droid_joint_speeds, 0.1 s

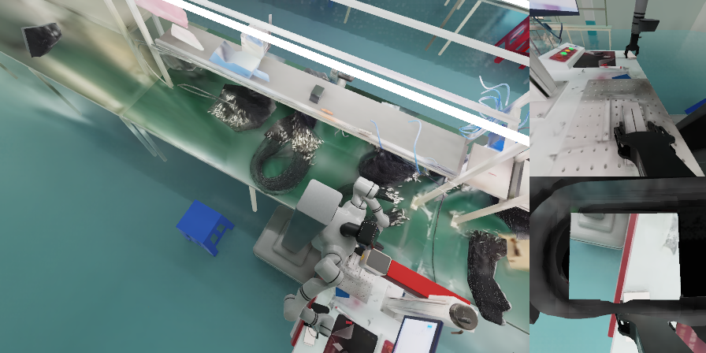R joints -18 82 -102 -96 -138 -69 80, 127 -469 -2, 3 -13 -99, 98 20 0, 66. L joints -9 -110 118 76 104 60 -97, 205 21 6, -2 -70 -71, -100 2 0, 65. Camera -230 -412 1696, -20 35 -92, 87 50 0

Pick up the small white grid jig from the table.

[-0.01, 0.00, 0.00, -0.01, -0.01, -0.01, 0.02, 0.00, -0.08, 0.09, 0.23, -0.08, -0.21, -0.23, 0.01, 0.00]
